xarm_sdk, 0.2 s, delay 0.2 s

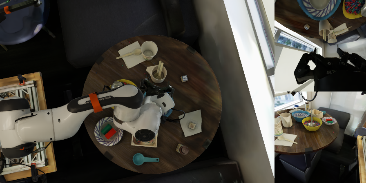R 780 55 246, 35 65 -67, -88 48 1, 87. Camera 644 -132 1347, 2 14 -99, 98 -19 0
arm.set_servo_cartesian([779.7, 55.1, 246.2, 179.5, 48.0, -118.9])
arm.set_gripper_position(844)

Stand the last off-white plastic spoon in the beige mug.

finish()
